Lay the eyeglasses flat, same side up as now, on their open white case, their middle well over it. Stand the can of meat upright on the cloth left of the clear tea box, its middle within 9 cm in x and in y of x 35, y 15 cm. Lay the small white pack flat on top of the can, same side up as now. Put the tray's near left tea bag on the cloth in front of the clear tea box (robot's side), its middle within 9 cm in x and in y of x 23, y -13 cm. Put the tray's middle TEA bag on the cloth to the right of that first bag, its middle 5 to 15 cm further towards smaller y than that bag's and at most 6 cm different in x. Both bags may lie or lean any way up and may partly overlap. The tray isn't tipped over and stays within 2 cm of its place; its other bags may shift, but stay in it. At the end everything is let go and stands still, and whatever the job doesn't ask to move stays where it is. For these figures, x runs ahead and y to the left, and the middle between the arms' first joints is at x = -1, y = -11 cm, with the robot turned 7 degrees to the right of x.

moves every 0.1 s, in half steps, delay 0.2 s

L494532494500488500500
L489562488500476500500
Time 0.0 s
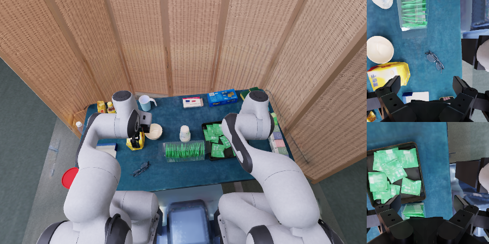C557 R567727368499600498499498400085e565642251 L441727370500600497499497400085e441642254

L480608479502458501492
L472642470500446500492
L468662464500438500489
L468670462500436500495
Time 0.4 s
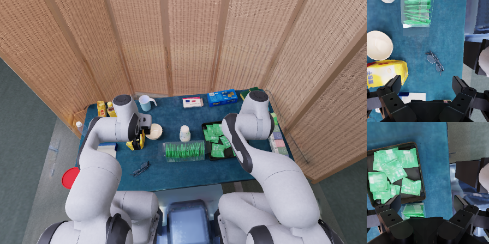C557 R567727368499600498499498400085e565642251 L439734369500600499510499401080e441641254

L468670462496434501491
L470668463491434501495
L470664463485436501492
L471662465479436499495
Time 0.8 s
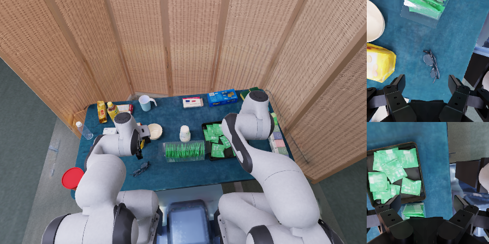C557 R567727368499600498499498400085e565642251 L435757364500600500540500408069e444639261

L477642474481446500494
L482622479484454499500
L489584488487470500500
L496552494492482499500
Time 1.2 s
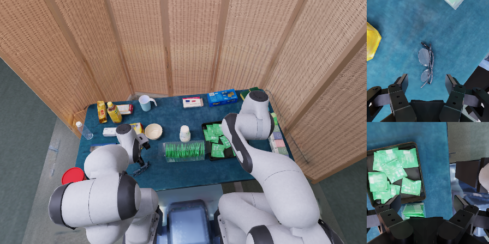C557 R567727368499600498499498400085e565642251 L431777359500600494564495423061e444634279

L497526501496490501500
L498512506498494499500
L498506506
L497506503
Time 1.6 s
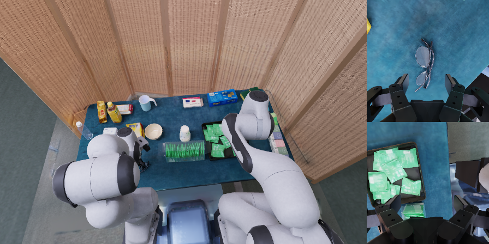C557 R567727368499600498499498400085e565642251 L430785358501599490570492429060e442634292

L498506499
L500506500
L503506499
hold
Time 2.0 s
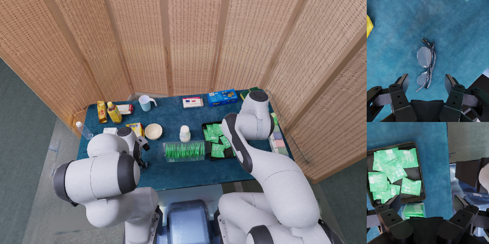C557 R567727368499600498499498400085e565642251 L430785358501599490571492430060e442634293

hold
hold
hold
hold
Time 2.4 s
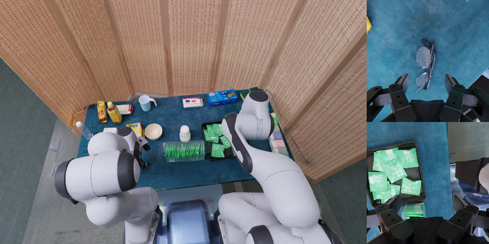C557 R567727368499600498499498400085e565642251 L430786358502599489572491431060e441634294

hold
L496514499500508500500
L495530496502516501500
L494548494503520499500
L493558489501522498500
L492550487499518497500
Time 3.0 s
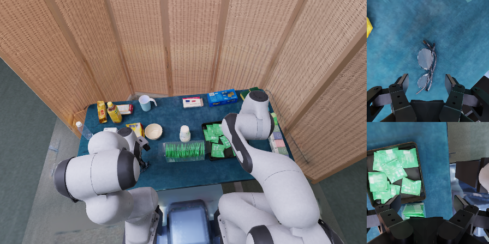C557 R567727368499600498499498400085e565642251 L430787359502600491570492429060e441634297

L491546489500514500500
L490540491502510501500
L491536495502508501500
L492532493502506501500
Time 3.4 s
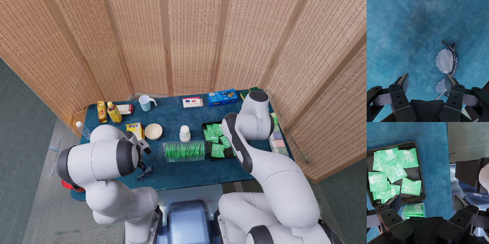C557 R567727368499600498499498400085e565642251 L430794358502600492566492425060e438635306

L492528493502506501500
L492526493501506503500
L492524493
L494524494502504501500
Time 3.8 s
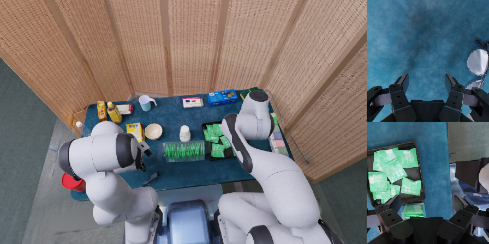C557 R567727368499600498499498400085e565642251 L430798358502600493565494424060e437637312

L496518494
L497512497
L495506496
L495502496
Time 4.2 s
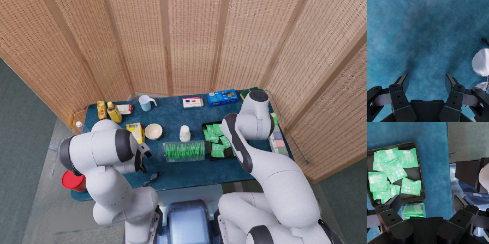C557 R567727368499600498499498400085e565642251 L429801358501600494564494424060e435638316

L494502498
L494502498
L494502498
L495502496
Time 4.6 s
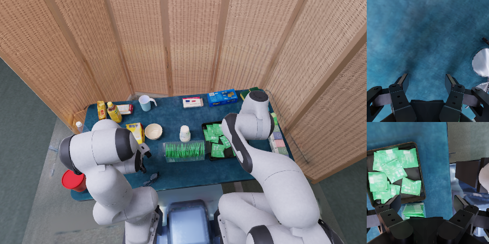C557 R567727368499600498499498400085e565642251 L430801358502600494564494424060e435638317

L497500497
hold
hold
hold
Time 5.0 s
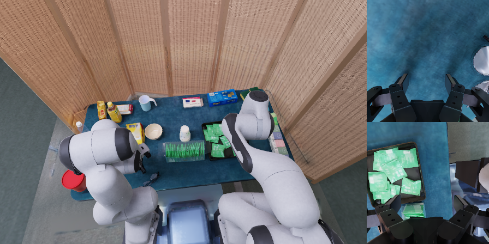C557 R567727368499600498499498400085e565642251 L429801358501600494564495423060e435638316

L501468498497500501500
L501436498495500503500
L526410477486500504500
L553390460479500506500
L588408436477502507500
L613436419474500508500
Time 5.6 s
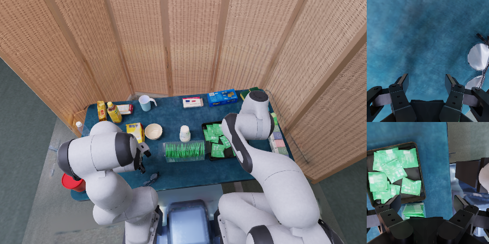C557 R567727368499600498499498400085e565642251 L429797356501599489563491423060e437636310

L601486417481500506500
L578526422484498505500
L543546440489496501500
L524552457494494500500
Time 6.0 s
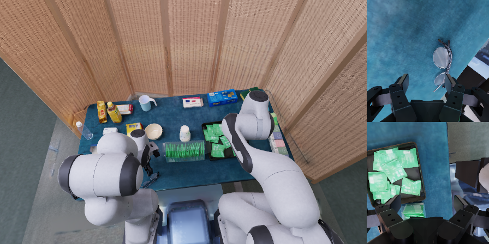C557 R567727368499600498499498400085e565642251 L442789348496597478561485422060e444634295

L516554471496494499500
L512554477498494499500
L509540484
L508526488
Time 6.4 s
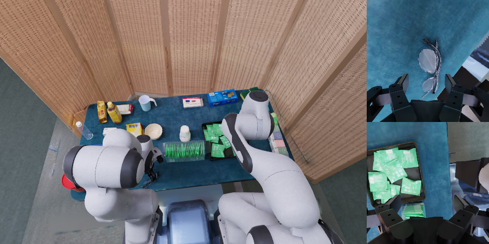C557 R567727368499600498499498400085e565642251 L445796342496597475561482423060e444635302

L508512494
L506504500
L505500504
L503498503
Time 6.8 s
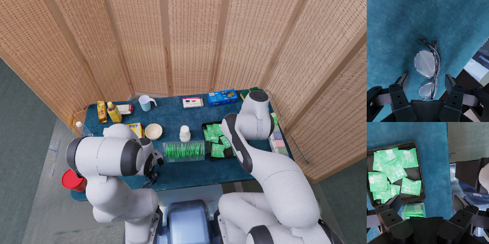C557 R567727368499600498499498400085e565642251 L445800340497596473562481424060e443636309

hold
hold
hold
hold
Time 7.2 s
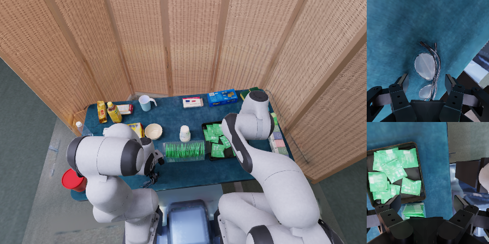C557 R567727368499600498499498400085e565642251 L446800341496596473563482425060e443636310

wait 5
L499498497500500500460
L500498500500500500460
L500498500500500500460
L499498502500500500460
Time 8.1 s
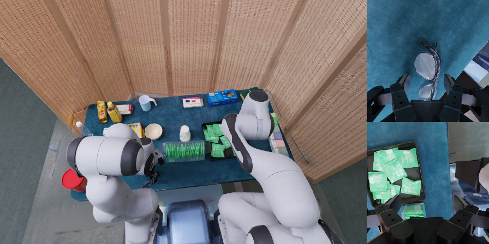C557 R567727368499600498499498400085e565642251 L446800340496596473563482425052e443636310

L499498502500500500463
L499498502500500500467
L492474510500500500467
L487448519500500500467
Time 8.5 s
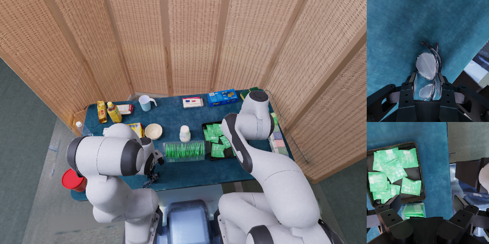C557 R567727368499600498499498400085e565642251 L446800340496596473563481425033e443636309

L477430531
L471420539
L474438529
L482460515
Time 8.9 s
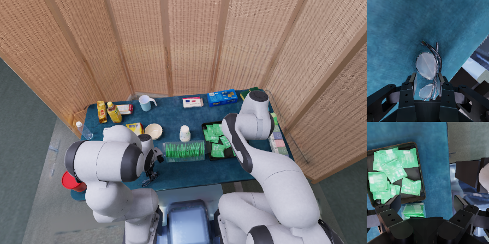C557 R567727368499600498499498400085e565642251 L445795343496596471563480425033e444635304

L492480504
L499492496
L502498494
L502498494
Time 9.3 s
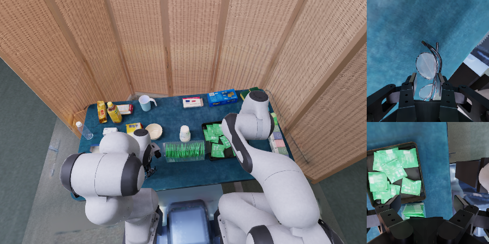C557 R567727368499600498499498400085e565642251 L442789346494596473563482425033e445634295

L502498494
L501498496
hold
hold
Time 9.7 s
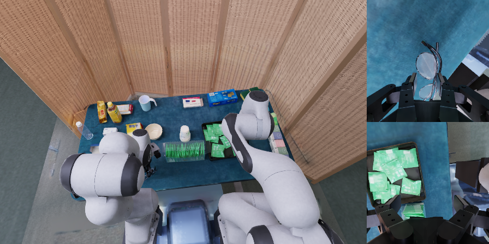C557 R567727368499600498499498400085e565642251 L442789346496596472563481425033e445634295

hold
hold
hold
hold
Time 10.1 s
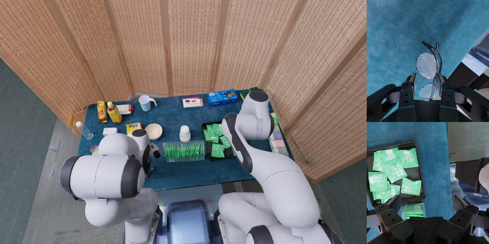C557 R567727368499600498499498400085e565642251 L442788345496596473563481425033e445634293

hold
hold
hold
hold
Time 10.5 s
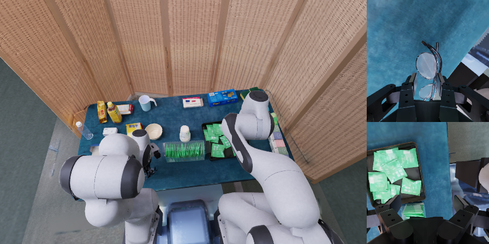C557 R567727368499600498499498400085e565642251 L442788345496596473563481425033e445634293

hold
L476500522500506500490
L452498543500514500490
L416494571500524500490
L385494595497530501490
L366498601496534501490
L356502600494536500490
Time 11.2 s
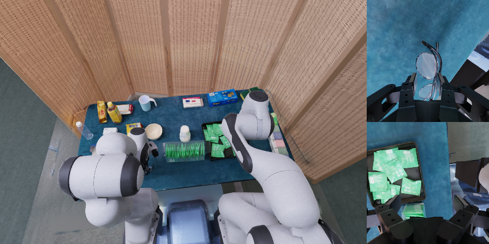C557 R567727368499600498499498400085e565642251 L436787350494597475558483420033e444634295

L352504593492536499490
L350506586491538501490
L344506578491538501490
L342506571491538501490
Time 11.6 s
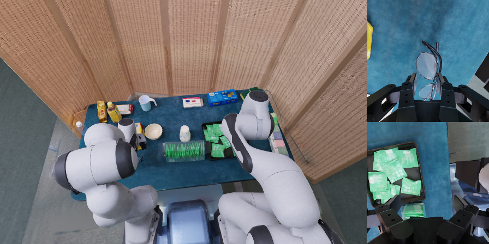C557 R567727368499600498499498400085e565642251 L417784364490597478544484411033e438635303

L337506560493538502490
L331506552493540502490
L333512542493538502490
L335518536493538502490
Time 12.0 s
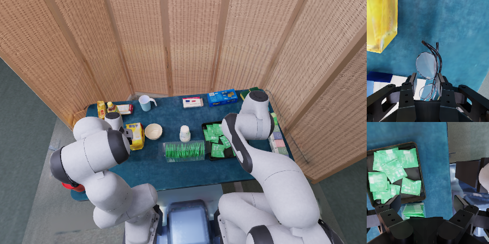C557 R567727368499600498499498400085e565642251 L396783373486597479527484405033e431637311

L367544528495534503490
L397566525495530503490
L437580519497522503490
L463586517497516501490
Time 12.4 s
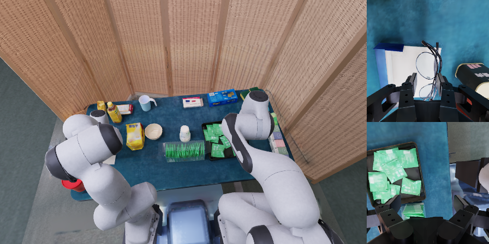C557 R567727368499600498499498400085e565642251 L375783377482596480512482402033e424640316

L478580516497510501490
L480572515499506502490
L480552515
L480534515
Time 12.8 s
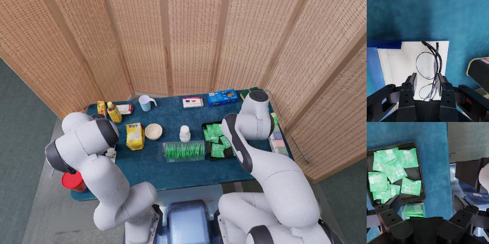C557 R567727368499600498499498400085e565642251 L371793377481596480505481402033e419644324

L483522513
L483514513
L486510510
L492510506
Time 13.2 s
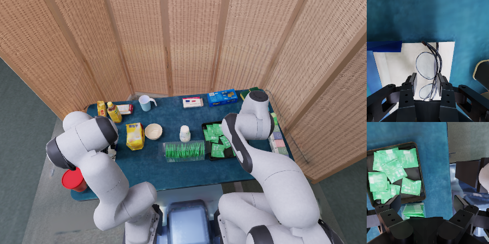C557 R567727368499600498499498400085e565642251 L370797378481596481504481402033e417647327

L495506503
L498504499
hold
hold
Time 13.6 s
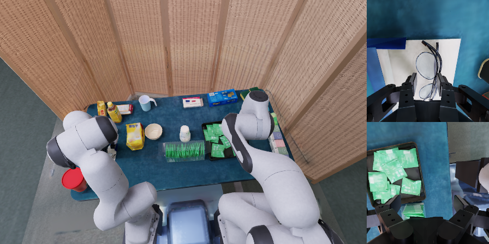C557 R567727368499600498499498400085e565642251 L369798379479596481504481402033e416648329

hold
hold
L503498499
L504498499
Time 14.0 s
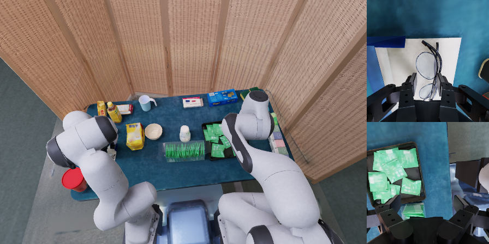C557 R567727368499600498499498400085e565642251 L368799379480596481504481402033e415648329

L504498499
L503498499
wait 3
L501496498498500499523
L501496498498500499523
L501496498498500499523
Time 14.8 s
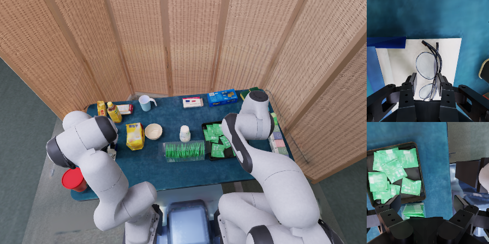C557 R567727368499600498499498400085e565642251 L369799379480596481504481402033e415648329

L501496498498500499517
L501496498498500499507
L501496498
L501496498
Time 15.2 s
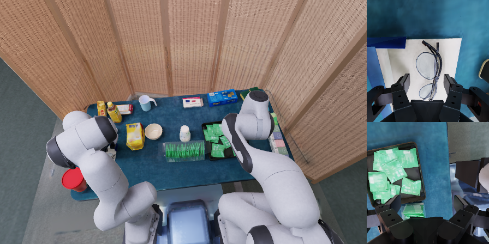C557 R567727368499600498499498400085e565642251 L369799379480596481504481402056e415648329

L501496498
hold
hold
hold
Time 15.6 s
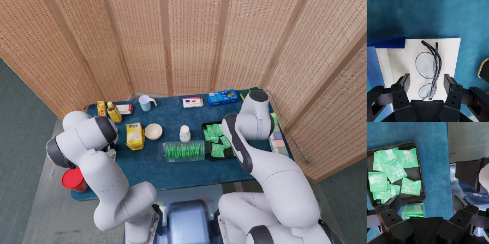C557 R567727368499600498499498400085e565642251 L369798379480596480504481402056e416648329

hold
hold
L502478501
L500454500
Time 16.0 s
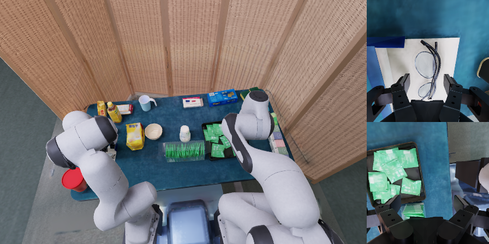C557 R567727368499600498499498400085e565642251 L369798379480596480504481402056e416648328

L500432500
L499420497501498503500
L502422488499474510500
L505432478494452519500
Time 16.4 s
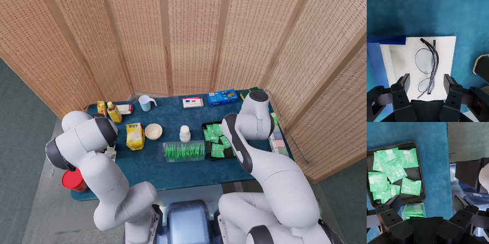C557 R567727368499600498499498400085e565642251 L368793380480596480504480402056e417646325

L509446467492436525505
L513456466489428528505
L512468464488424532506
L507476460489422534500
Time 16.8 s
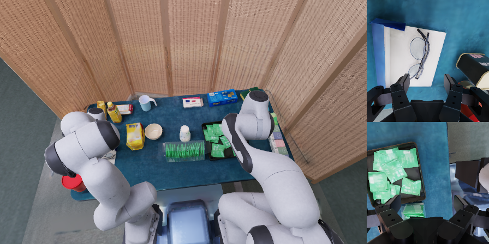C557 R567727368499600498499498400085e565642251 L368782376478593472527478406059e422642320

L502486456489420534500
L500492454489420534500
L498496453489420534505
L498500453487420534505
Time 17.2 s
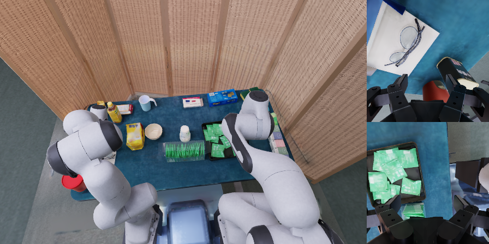C557 R567727368499600498499498400085e565642251 L370778369479588457562478425063e424641319

L498504455487420534506
L497506457486420536500
L497508459486422536500
L496508461484422535500
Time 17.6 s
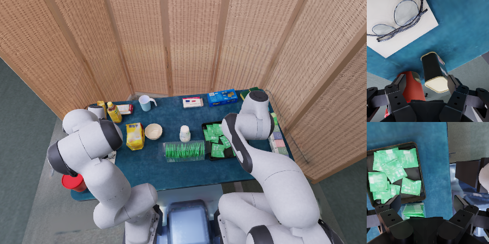C557 R567727368499600498499498400085e565642251 L371776360486582444589485457069e423641320

L495510475489444526500
L492510491492466518500
L491512503494484513500
L493510508495492509500
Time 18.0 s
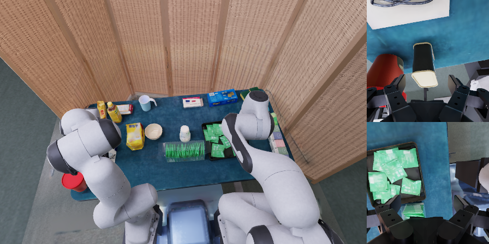C557 R567727368499600498499498400085e565642251 L372775353497577437599495489070e422643322

L492510510498494508500
L493510508498496508500
L492510506498498506500
L494508504
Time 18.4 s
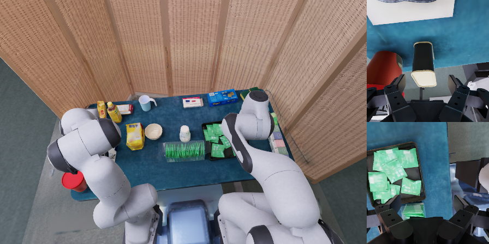C557 R567727368499600498499498400085e565642251 L372776353497577436600498493070e422643323

L495504503
L496502501
hold
hold
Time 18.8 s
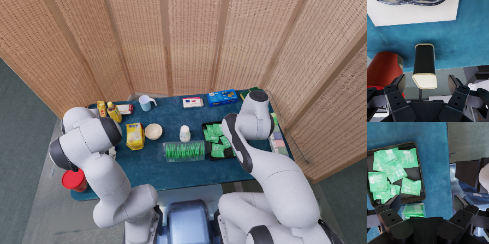C557 R567727368499600498499498400085e565642251 L372777354497576435600499494070e421644325

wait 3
L497516482
L495532469
L494536467
L496542461
L495542463
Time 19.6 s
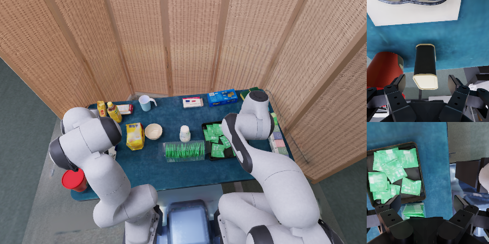C557 R567727368499600498499498400085e565642251 L371778353497576435600500495070e421644325

L496540467
L495536469
L496532473
L495528475
